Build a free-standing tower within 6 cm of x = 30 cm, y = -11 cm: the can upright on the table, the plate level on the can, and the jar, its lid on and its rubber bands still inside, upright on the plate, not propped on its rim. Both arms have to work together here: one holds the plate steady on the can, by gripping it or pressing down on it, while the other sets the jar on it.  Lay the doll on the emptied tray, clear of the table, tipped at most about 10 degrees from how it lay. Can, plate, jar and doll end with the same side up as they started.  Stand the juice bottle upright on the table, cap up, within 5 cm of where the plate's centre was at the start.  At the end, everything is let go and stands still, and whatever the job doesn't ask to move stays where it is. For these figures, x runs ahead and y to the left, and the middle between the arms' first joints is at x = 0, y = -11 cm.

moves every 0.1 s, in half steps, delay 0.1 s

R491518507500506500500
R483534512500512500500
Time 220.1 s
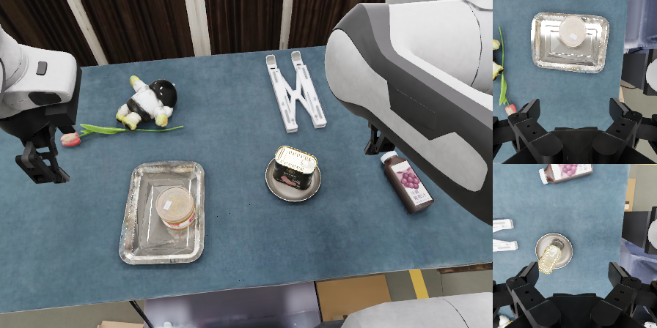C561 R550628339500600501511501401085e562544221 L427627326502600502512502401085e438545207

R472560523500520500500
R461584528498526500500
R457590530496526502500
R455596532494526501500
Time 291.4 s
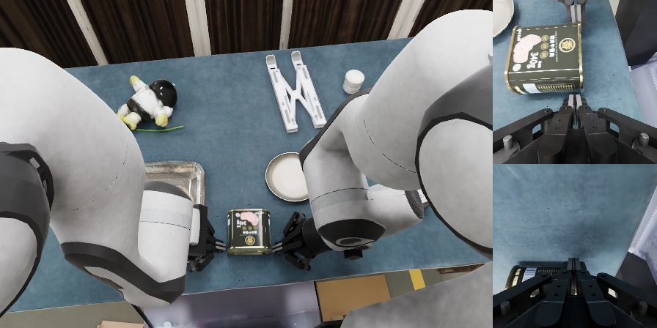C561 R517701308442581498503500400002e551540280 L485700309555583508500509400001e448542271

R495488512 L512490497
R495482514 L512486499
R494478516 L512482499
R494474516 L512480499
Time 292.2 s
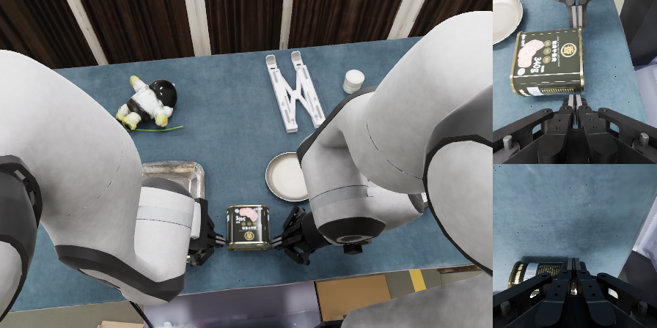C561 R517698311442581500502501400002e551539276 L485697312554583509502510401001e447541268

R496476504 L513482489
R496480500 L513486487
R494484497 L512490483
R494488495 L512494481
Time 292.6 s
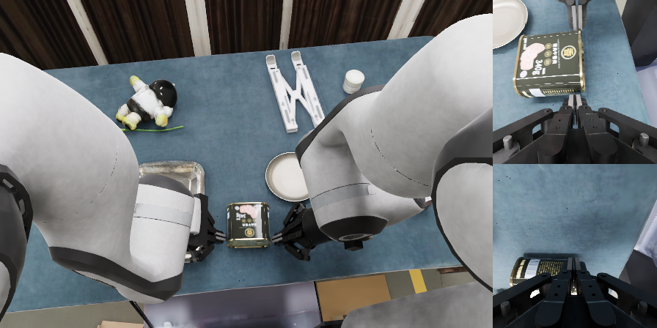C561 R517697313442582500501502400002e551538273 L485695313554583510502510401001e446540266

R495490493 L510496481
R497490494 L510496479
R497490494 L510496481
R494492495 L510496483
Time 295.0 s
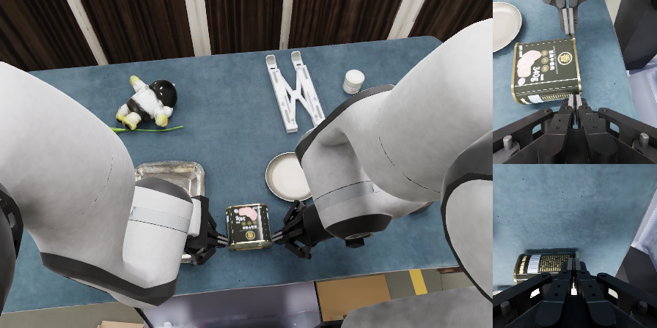C561 R517695313441581498503500400002e552538271 L486694311557582507500508400001e446540264

R517552510 L483552506
R515554508 L485556505499496506499
R513554507498504496499 L489556505497496506499
R510556505498504496499 L494556503497496506499
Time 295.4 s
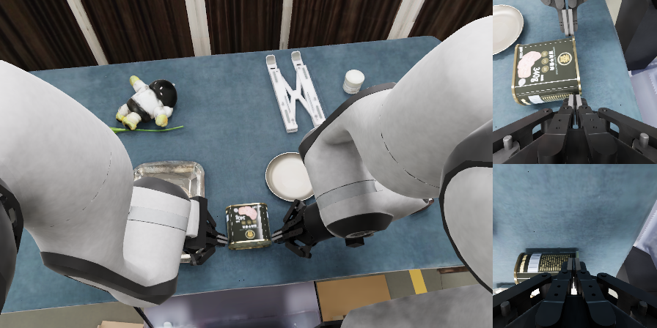C561 R516695313440580499503501400002e552538272 L486695311557582508500510401001e446540265

R506556505496504496499 L498556502495498508499
R500500500500500500499 L500500500500500500499
hold
R510500501
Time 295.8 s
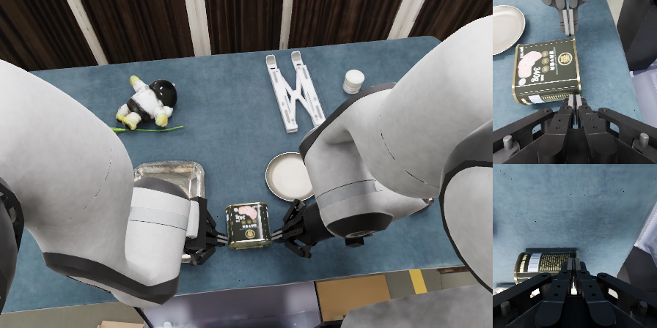C561 R516695313440580499503501400002e552538272 L486695311557581509501511401001e446540265

R510500501
R510500501
R510500501
R510500501
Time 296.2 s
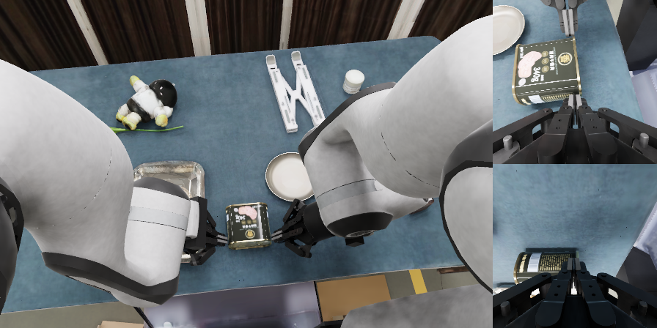C561 R516695313440580498504501400002e552538272 L486695311557581509500511401001e446540265

R518498502498504498499 L496496500498498504499
R524496502496506496499 L490494499495498508499
R528496505498506496499 L482494502497498508499
R531496507500504496499 L473494507499498508499
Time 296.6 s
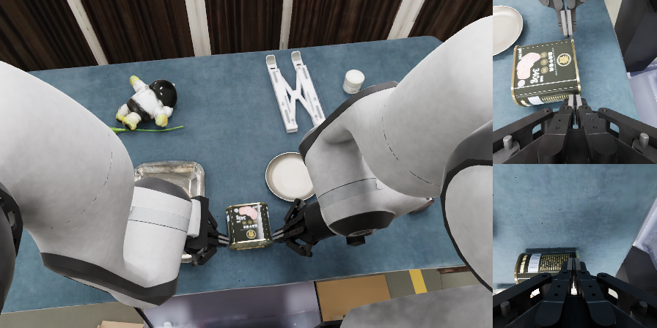C561 R517694314440580498503499400002e552538272 L487694311557582507500508400001e446540264

R533498507 L465498511503498508499
R538502506502504496499 L459500510503496508499
R536508503503504494499 L457506510503496506499
R532514503503504494499 L457512510503496506499
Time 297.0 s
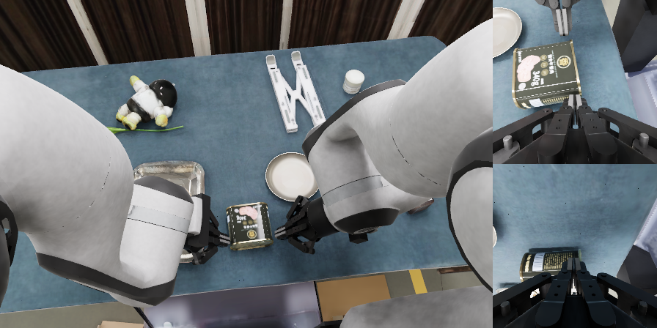C561 R518693315439580498502499400002e553538271 L488693311557582506499508400001e446539263

R528522501 L459520510503496506499
R526530501 L461526510503496506499
R526538501 L465534509503498506499
R524544500 L467540509503496506499
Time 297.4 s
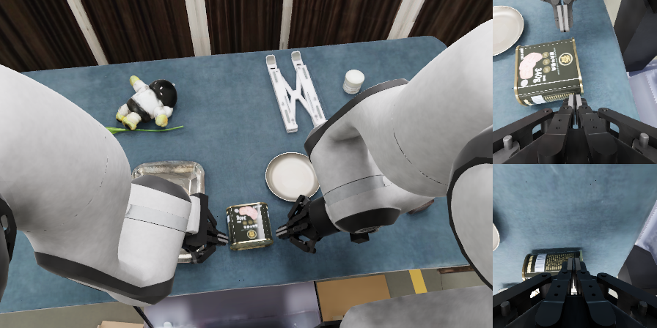C561 R519693315439580498502499400002e553538271 L487693311557582506499508400001e445539264

R524548500 L467544507501496506499
R522552502501502494499 L469548509501496506499
R522554502501502494499 L473550511501496508499
R522550504501502492499 L474546516501494508499
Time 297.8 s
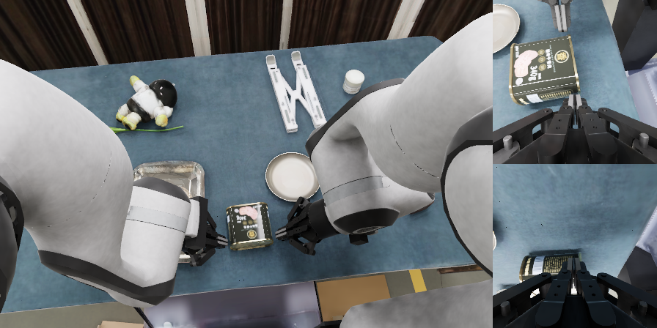C561 R518695315439579498502500400002e553538274 L486695310557582506499508400001e446540266

R522548504501502492499 L476542520501494506499
R522544504501502492499 L478542520501494508499
R524540502501502490499 L476538520503494508499
R524538502501502492499 L476536520503496508499
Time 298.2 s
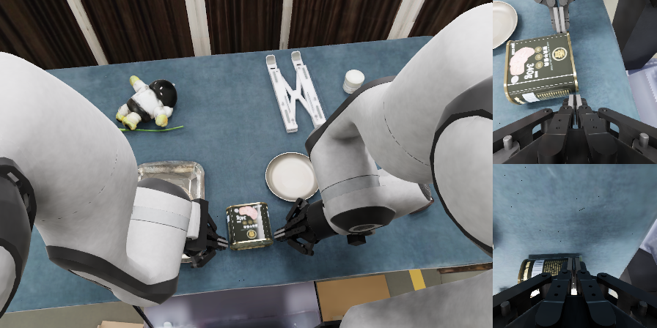C561 R518697315438579498502499400002e553539277 L487697310557582506499508400001e446541268

R522536500501502492499 L476534520503496508499
R522536500501502492499 L476534520501496508499
R522536500501502492499 L476534520501496508499
R520534498501500492499 L476534520501496508499
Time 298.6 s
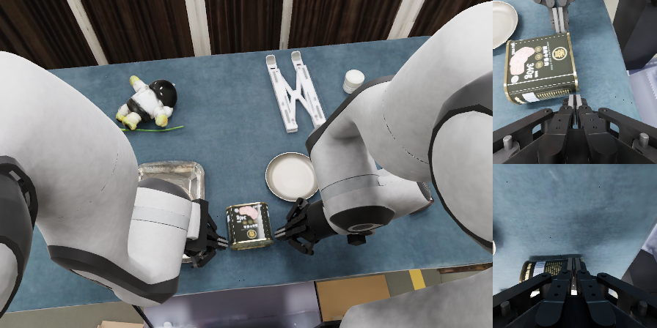C561 R519698316439579499501500400002e553540279 L487697310557582506499508400001e447541268

R515528493 L476534516501496508499
R509520491 L477530506499498508499
R505510492 L484524496
R502502496 L491512493
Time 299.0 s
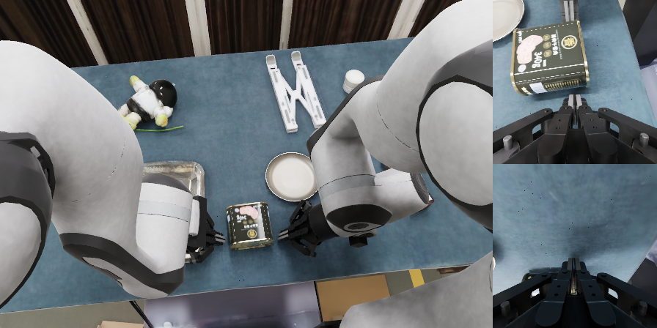C561 R521702315441581499501500400002e553541284 L484700313555583508501509400001e447542272

L497502494
R500500500 L500500500
hold
hold
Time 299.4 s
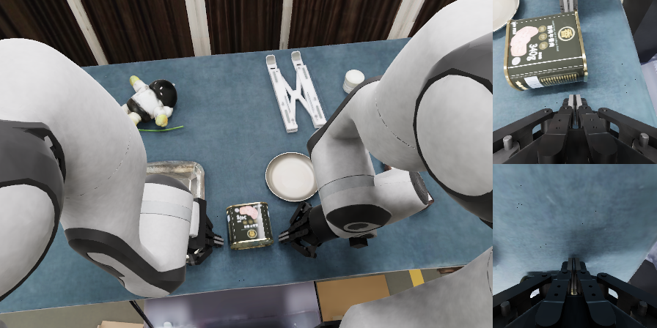C561 R521702315441581499502499400002e553542285 L484702313554584507501508400001e448543275

hold
R498498502 L506498497
R495496506 L515494493
R491496505 L519494494
R487496505 L523496494
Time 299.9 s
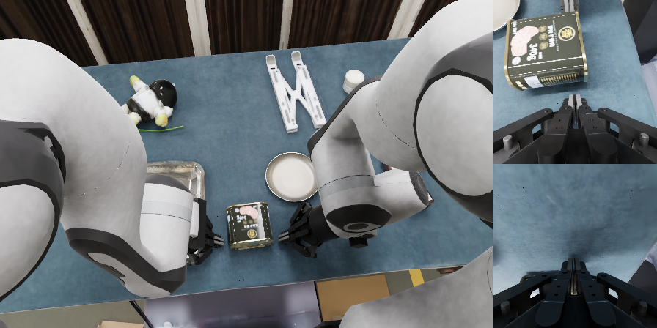C561 R521702315441581499502500400002e553542285 L484702313554584508502508400001e448543275

R484496502 L525496494
R480496502 L529496495
R478496502 L533496495
R474496501 L535496495
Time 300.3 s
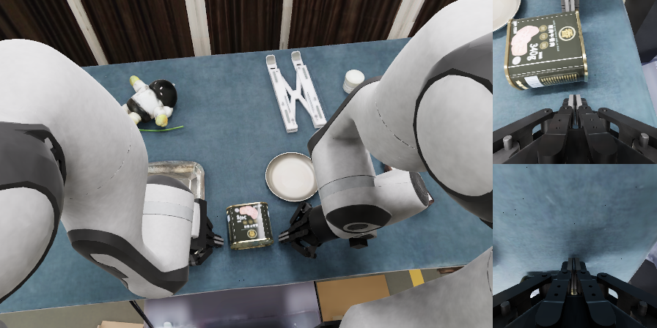C561 R521702315441581499501500400002e553542285 L484702313553584509503509400001e448543275

R472496501 L537496495
R470496501 L539496496
R468496501 L541496496
R468496501 L541496496
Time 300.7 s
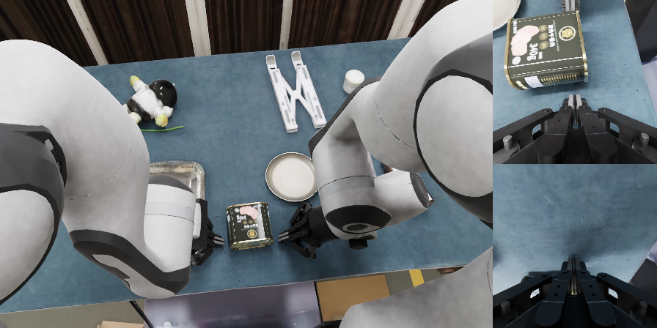C561 R521702315441581500500500400002e553542285 L484702313553584509503509400001e448543274

R466496501 L543496496498504496499
R466496501 L543494496498504496499
R466494501 L543492496498504496499
R466492503 L542492498498504496499
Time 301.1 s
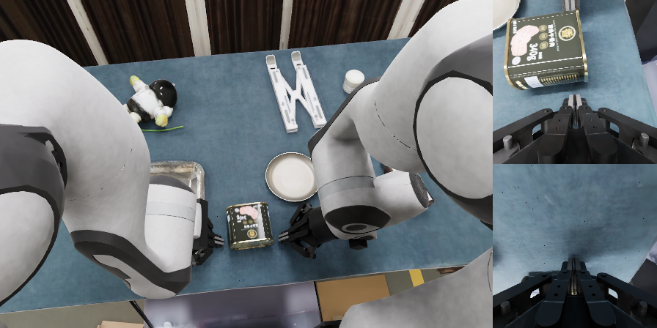C561 R521702315442581500499500400002e553542285 L484702313552585509503509400001e448543274

R466490503 L542490498498504496499
R466488503 L542486498499504494499
R465486505 L542484500499504494499
R465482505 L542482500499504494499
R465480505 L542478500499504494499
R465476507 L542476502499504494499
R465476507 L542476502499504494499
R465476507 L542476502499504494499
R465476507 L542476502499504494499
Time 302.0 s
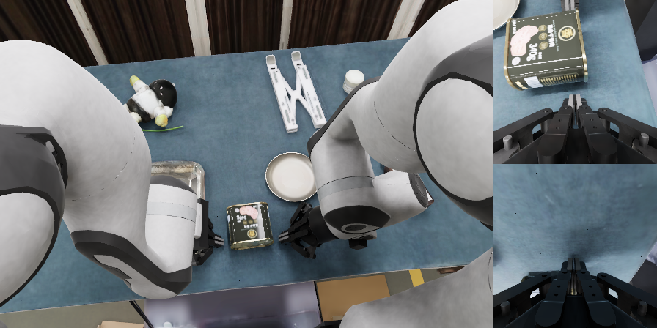C561 R521702315442581500500500400002e553542285 L484702313552585509502509400001e448543274

R465476507 L542476502499504494499
R465476507 L542476502499504494499
R465476507 L542476502499504494499
R465476507 L542476502499504494499
R465476507 L542476502499504494499
R465476507 L542476502499504494499
R465476507 L542476502499504494499
R465476507 L542476502499504494499
R465476507 L542476502499504494499
R465476507 L542476502499504494499
R465476507 L540476500499504494499
R465476507 L529480493496502496499
R465476507 L515484489
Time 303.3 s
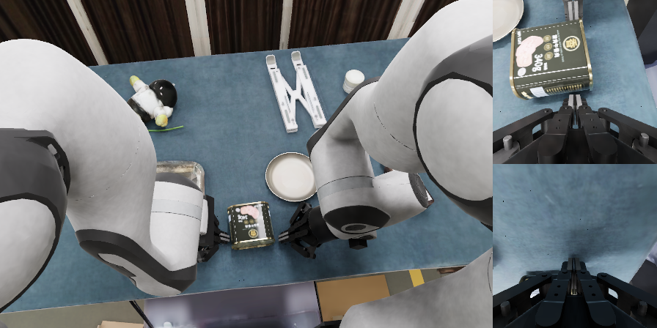C561 R521702315442581500500500400002e553542285 L488701314553584509502510400001e449543274

R465476507 L507486491
R465476507 L500486496
R465476507 L500486496
R465476507 L500486496
